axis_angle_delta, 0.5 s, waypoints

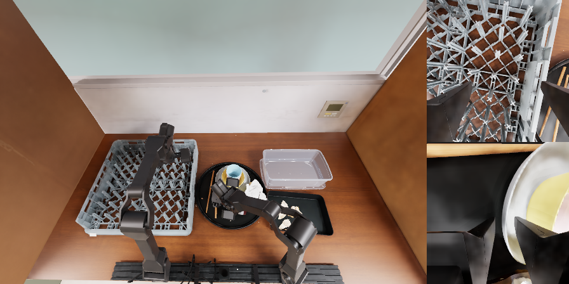R 318 -34 27, 52 -4 -85, 84 -14 52, 22. L 408 246 192, 31 7 -95, 20 -98 0, 85. Camera -58 19 899, 64 4 -77, 3 -100 -3

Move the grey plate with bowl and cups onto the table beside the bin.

right position: 0.1 0.0 -0.4; rotation: 0.24 0.93 0.27 0.5; gripper: 0.0
left gripper: 8.5
